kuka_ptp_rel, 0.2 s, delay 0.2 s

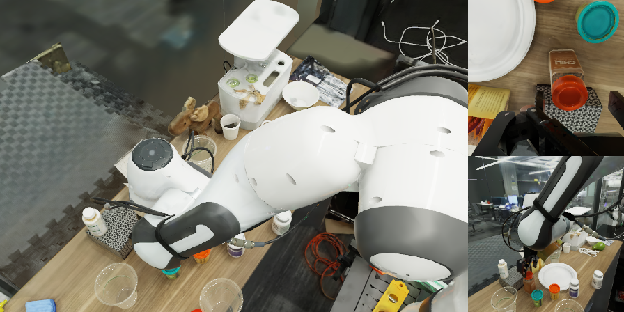R joints 32 33 -17 -114 17 156 -7, 636 171 132, 19 4 -98, -17 98 1, 65. Camera 242 396 978, 34 -49 -80, -82 -57 0

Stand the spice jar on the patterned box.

PTP_REL {A1 -0.18, A2 0.55, A3 0.21, A4 0.29, A5 0.11, A6 0.29, A7 -0.07}
GRIP(63.8)
